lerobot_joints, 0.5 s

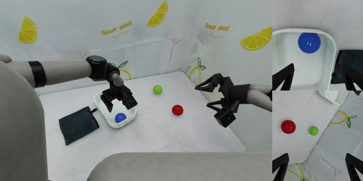R joints 54 73 75 -145 -7 -38 -45, 383 -189 260, 52 54 -66, 29 62 73, 89. L joints -57 50 -71 -104 -23 -3 -79, 434 146 136, -14 8 -99, -64 75 15, 74. Torso joints 658. Base. Camera 61 59 626, 69 0 -72, 0 -100 0
{"right_j1.pos": 53.5, "right_j2.pos": 72.7, "right_j3.pos": 74.5, "right_j4.pos": -145.3, "right_j5.pos": -6.8, "right_j6.pos": -37.8, "right_j7.pos": -45.3, "right_grip.pos": 99, "left_j1.pos": -57.3, "left_j2.pos": 49.6, "left_j3.pos": -71.0, "left_j4.pos": -103.7, "left_j5.pos": -23.1, "left_j6.pos": -3.1, "left_j7.pos": -78.8, "left_grip.pos": 82, "t1.pos": 658.3, "forward.pos": 0.0, "left.pos": 0.0, "turn_left.pos": 0.0}

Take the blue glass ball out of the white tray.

{"right_j1.pos": 47.8, "right_j2.pos": 76.4, "right_j3.pos": 42.4, "right_j4.pos": -142.1, "right_j5.pos": -16.8, "right_j6.pos": -25.0, "right_j7.pos": -22.4, "right_grip.pos": 99, "left_j1.pos": -56.4, "left_j2.pos": 46.2, "left_j3.pos": -69.5, "left_j4.pos": -99.0, "left_j5.pos": -24.3, "left_j6.pos": -9.0, "left_j7.pos": -80.4, "left_grip.pos": 82, "t1.pos": 658.3, "forward.pos": -0.2, "left.pos": 0.1, "turn_left.pos": 0.0}
